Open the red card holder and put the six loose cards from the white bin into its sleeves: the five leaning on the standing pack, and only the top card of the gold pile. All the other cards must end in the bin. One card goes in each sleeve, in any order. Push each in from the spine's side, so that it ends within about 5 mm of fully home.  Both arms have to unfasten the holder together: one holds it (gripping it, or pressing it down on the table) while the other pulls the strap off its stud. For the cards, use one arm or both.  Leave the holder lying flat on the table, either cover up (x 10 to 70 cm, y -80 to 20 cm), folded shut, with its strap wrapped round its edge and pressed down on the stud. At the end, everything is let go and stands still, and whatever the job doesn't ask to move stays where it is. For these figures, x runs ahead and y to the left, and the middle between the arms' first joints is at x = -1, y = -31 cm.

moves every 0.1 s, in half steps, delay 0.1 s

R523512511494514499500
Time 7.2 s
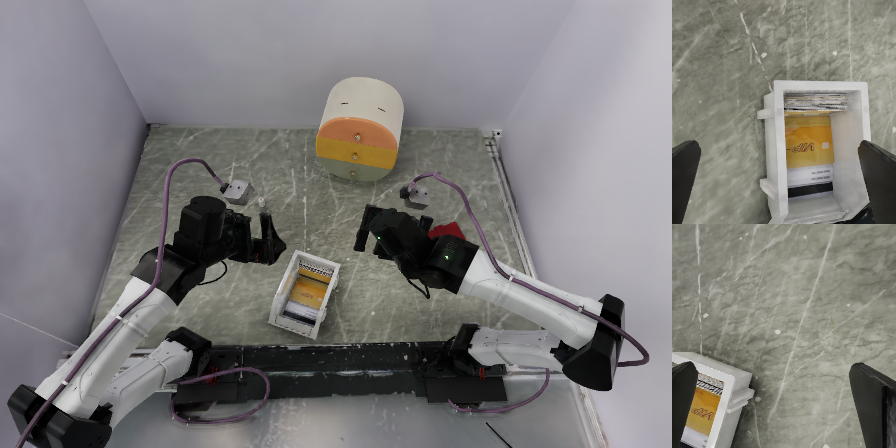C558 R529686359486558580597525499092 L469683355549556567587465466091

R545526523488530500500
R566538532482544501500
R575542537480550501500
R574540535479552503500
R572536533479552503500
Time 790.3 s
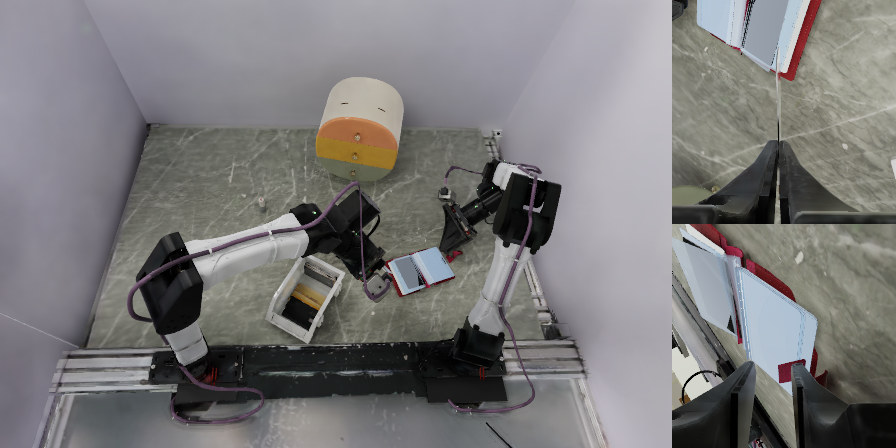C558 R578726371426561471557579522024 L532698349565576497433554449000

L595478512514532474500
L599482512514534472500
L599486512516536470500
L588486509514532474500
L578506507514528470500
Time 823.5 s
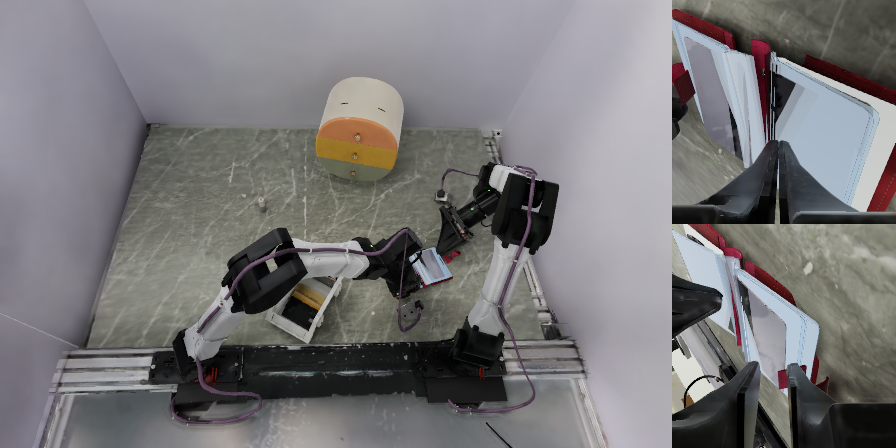C558 R575727370426561471557579522018 L559731356564577504427562472000

R494506499 L498508498
R494506499 L498508498
R494506499 L498508498
R496506499 L498508498
R498506500 L496508497
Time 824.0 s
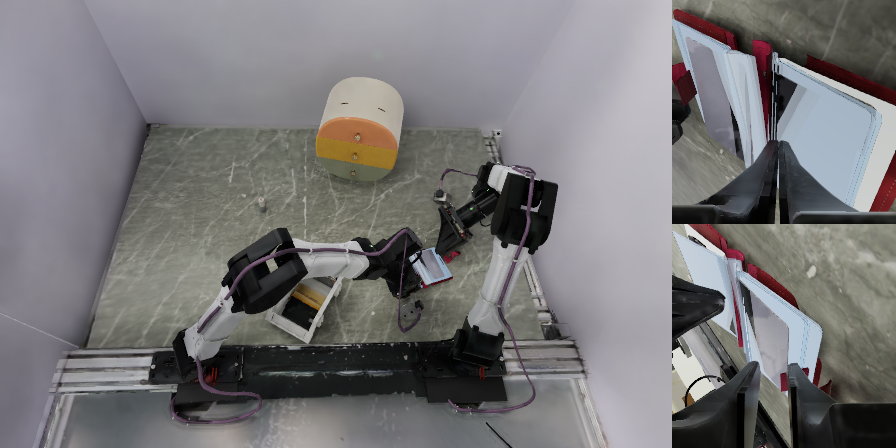C558 R575727370426561471557579521018 L559731356564577504427562472000

R498506500 L496508497
R498506500 L496508497
R498506500 L496508497
R498506500 L496508497
L496508497
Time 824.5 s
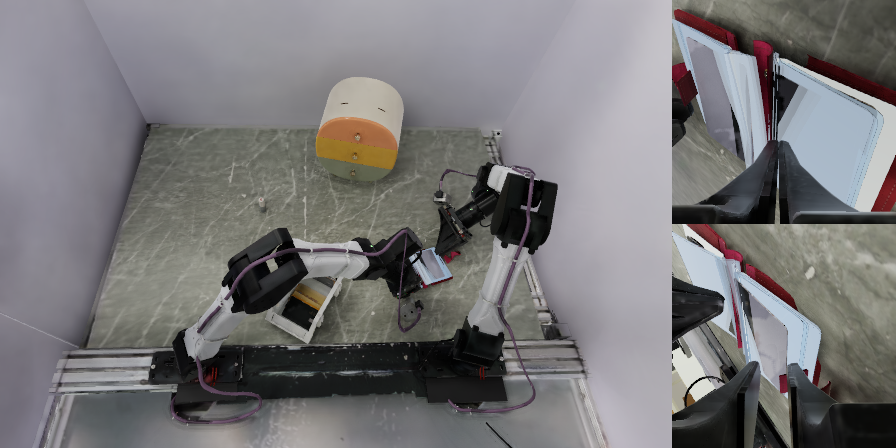C558 R574728370426561471557579521018 L559731356564577504427563472000

L496508497
L496506497
L496506497
L496506497
L496506497
R500496498 L496506497
R498494498 L496506497
R498494498 L496506497
R496494499 L496506497
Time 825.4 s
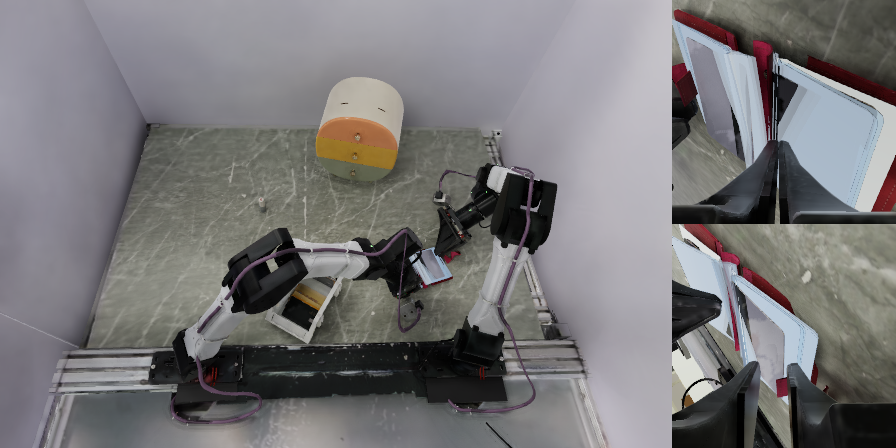C558 R574729370426561471557579521018 L559731356564577504427563473000

R498492500 L496506497
R498492502 L496506497
R500494502 L496506497
R500494502 L496506497
R500494502 L496506497
R502494502 L496506497
R502494502 L496506497
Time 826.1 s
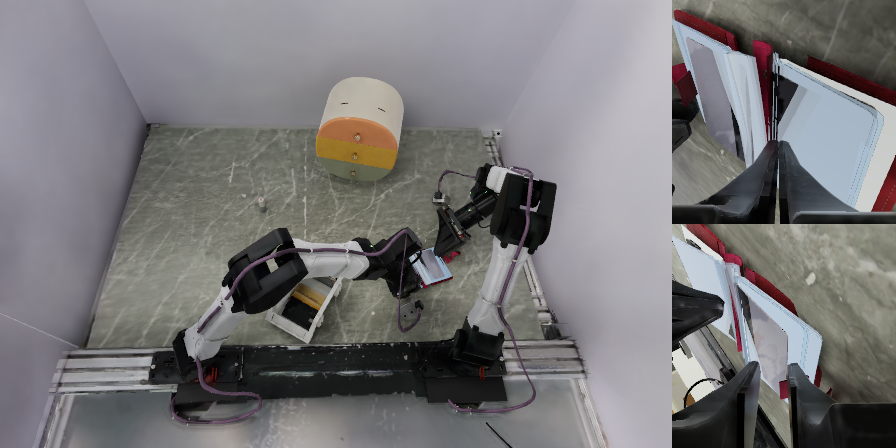C558 R574728370426561471557579521018 L559731356564577504427563473000

R500496500 L496506497
L496504497
L496504497
L496504497
L496504497
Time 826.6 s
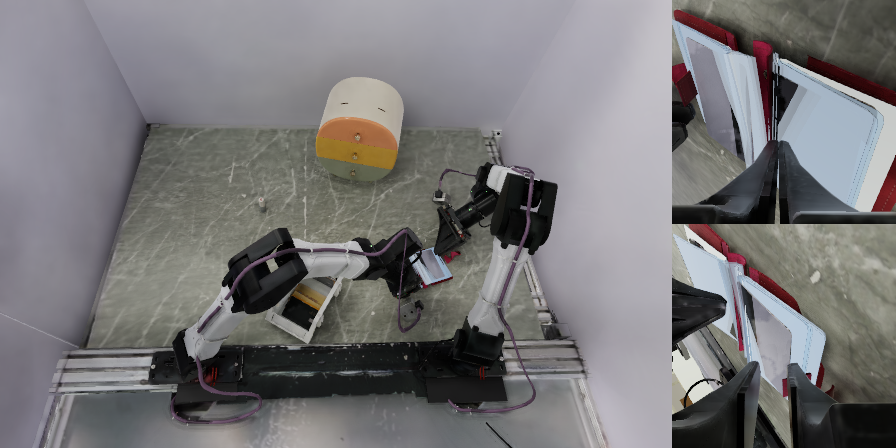C558 R574728370426561471557579522018 L559731356564577504427563473000

L496504497
L498504498
R498502498 L498504498
R496502497
R494502497
R492502499
R492502501
R494502501
R497502504
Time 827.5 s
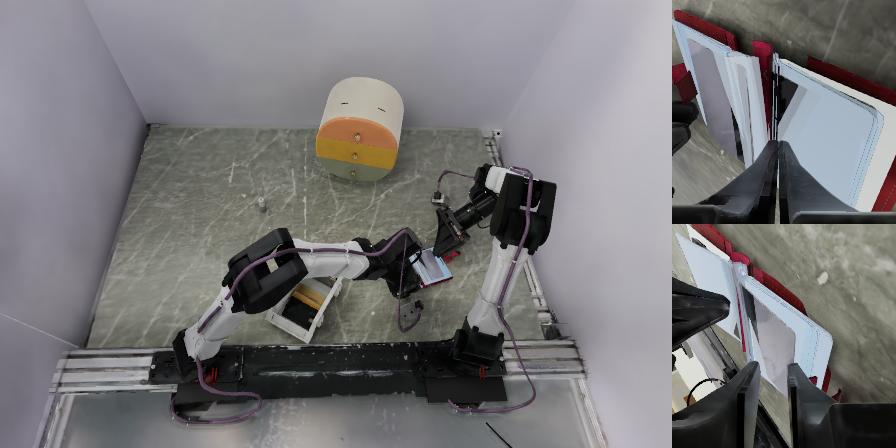C558 R573728369426561470557579521018 L559731356564577504427563473000

R499502504
R501502506
R501502506
R501502506
R501502504
R501502504
R501502504
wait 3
R500502502
R500504502
R498504500
R496504499
R494504499
R490504497
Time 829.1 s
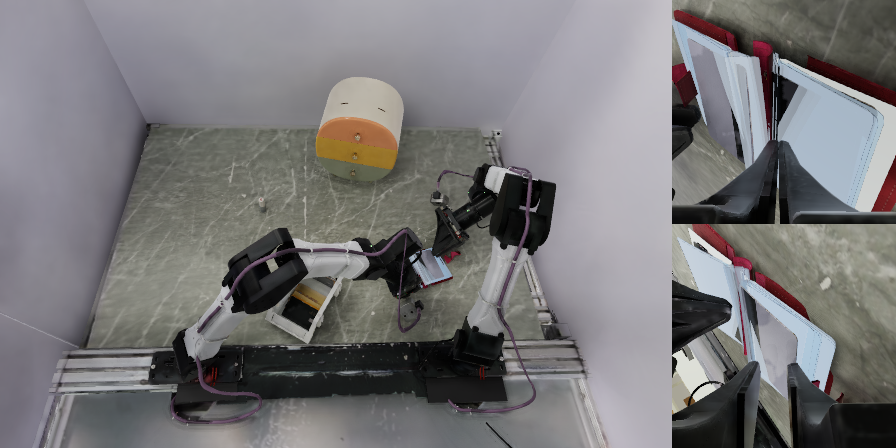C558 R572728369426561471557579521018 L559731356564577504427563473000

R491504495
R489504492
R491504493
R493504493
R495504493
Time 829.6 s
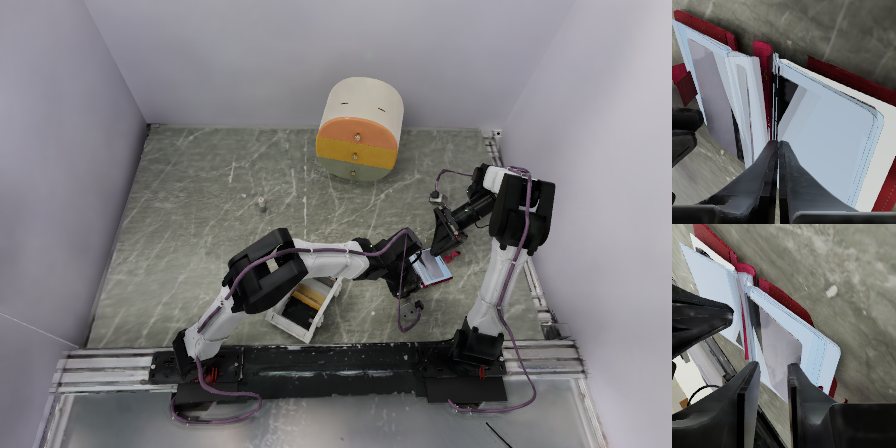C558 R571728369427562472558579522018 L559731356564577504427563473000

R497504493
R497504493
R499504496
R501504496
R501504496
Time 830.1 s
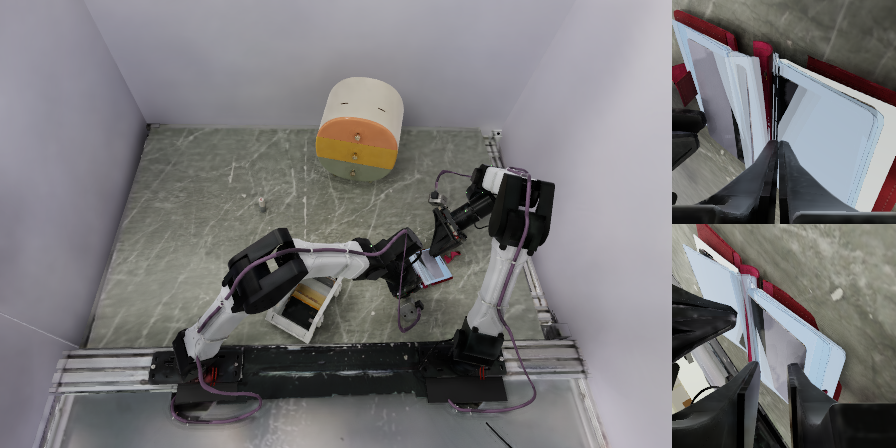C558 R570728369426561472557579521018 L559731356564577504427563473000

R503504496
R502504498
R502504498
R502504498
R502504498
R502504498
R502504498
R502504498
R504500499
R504496501
R508496501
R514496504
R518496505
R521496507
R517500507
R516502504
R512504502
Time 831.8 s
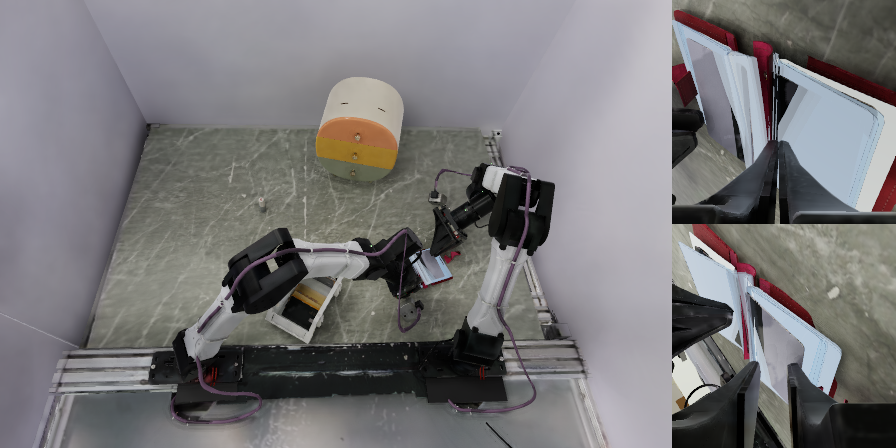C558 R571728369427562471558578524018 L559731356564577504427563473000

R510506501
R510506501
R510506501
R510506501
R510506501
R510506501
R510506501
R508506501
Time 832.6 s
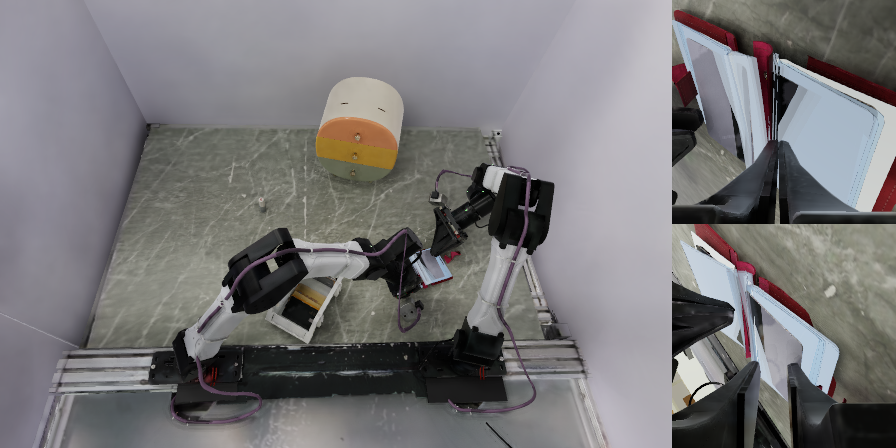C558 R572728369426560471556580521018 L559731356564577504427563473000

R506504503
R504506503
R502504502
R502504502
R502504502
R502504502
R502504502
R502504502
R502504502
R502504502
R502504502
hold
R504502501
R506502503
R508500503
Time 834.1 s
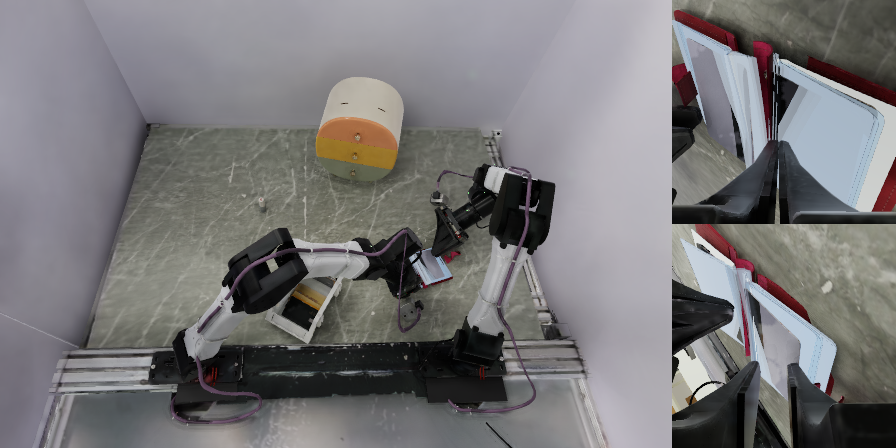C558 R572728369425560471556580521018 L559731356564577504427563473000

R510500503
R508500503
R506500503
R504500501
hold
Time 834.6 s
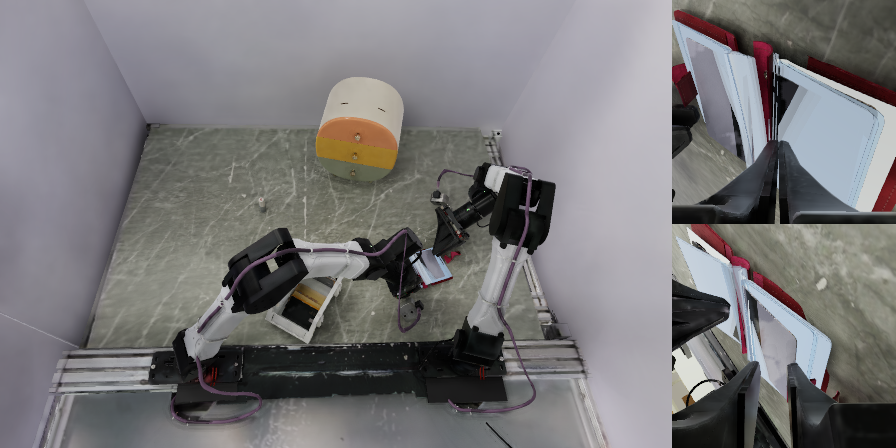C558 R573728369426561470557579522018 L559731356564577504427563473000

hold
hold
hold
R488486496495504505500
R488486496495504505500
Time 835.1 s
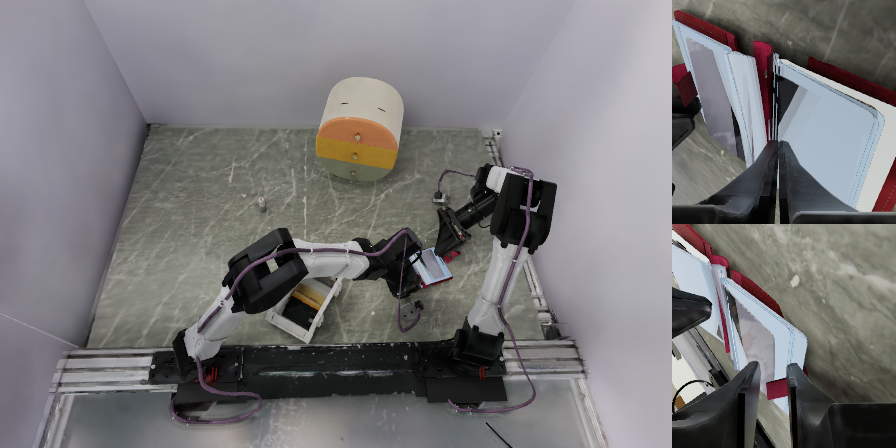C558 R575730370428563471558578524018 L559731356564577504427563473000

R490486497495504503500
R492484497495504503500
R492482497495504503500
R494480497495502503500
R496478497495502503500
R494478497495504503500
R493478495495504505500
R493480491493504505500
R493480491493504505500
R493480491493504505500
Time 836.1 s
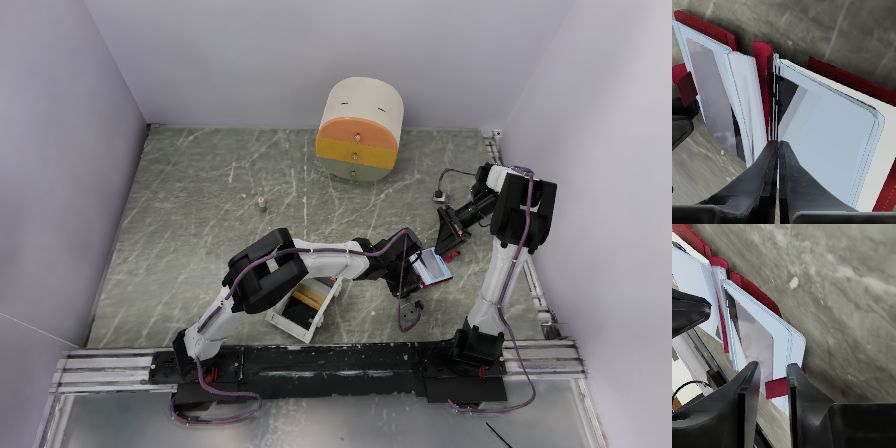C558 R575730371428563472558577525018 L559731356564577504427563473000

R493480493493504505500
R493484495495504503500
R494486499
R496490501
R496492501
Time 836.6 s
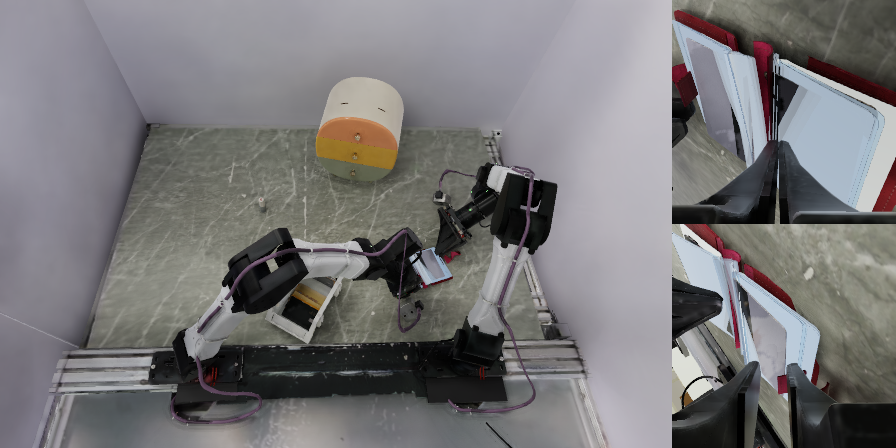C558 R574728370427561470557579522018 L559731356564577504427563473000

R497494504
R500496502
R500496502
hold
hold
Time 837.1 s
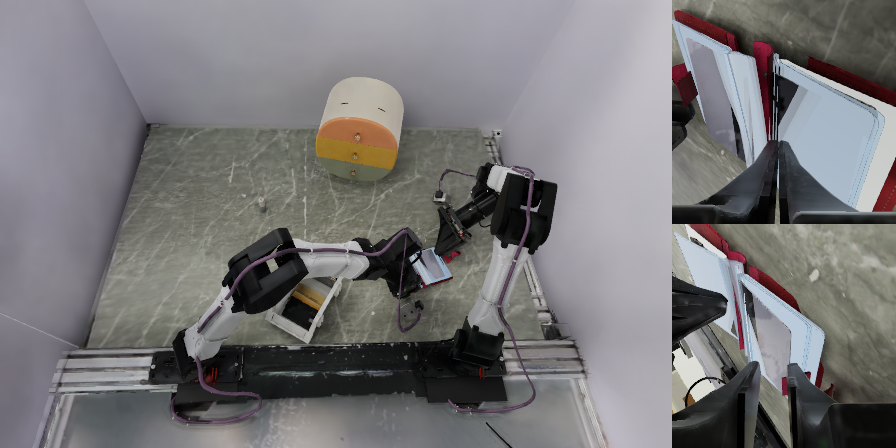C558 R574728370426561471557580521018 L559731356564577504427563473000

hold
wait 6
R498504500
R498504498
R496506497
R494506499
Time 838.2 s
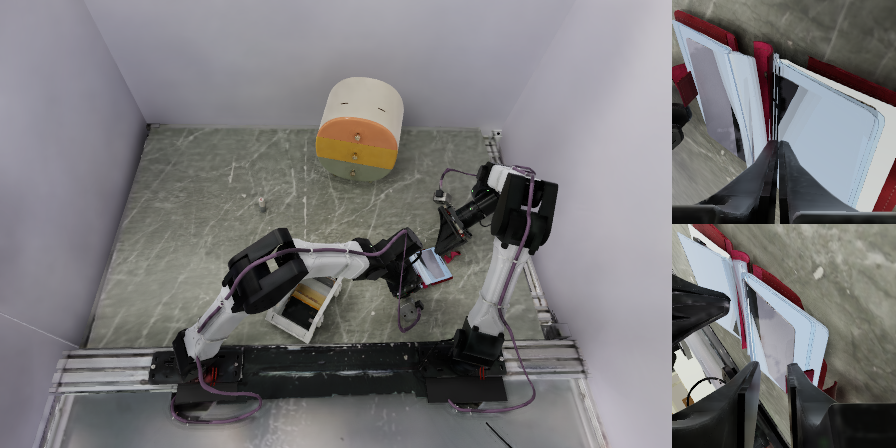C558 R574727370426561471557579521018 L559731356564577504427563473000

R496506501
R497504504
R499502504
R499502504
R497502504
R497502504
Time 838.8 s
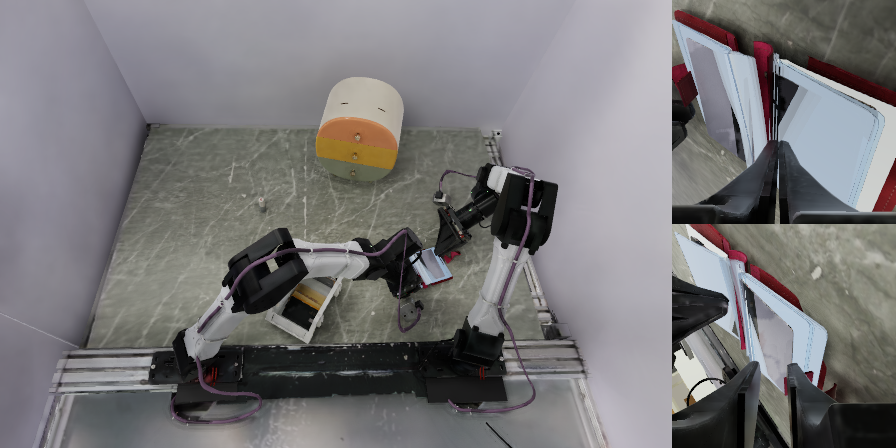C558 R574728369426561471557579521018 L559731356564577504427563473000

hold
hold
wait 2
R496500499
R494500497
R490502497
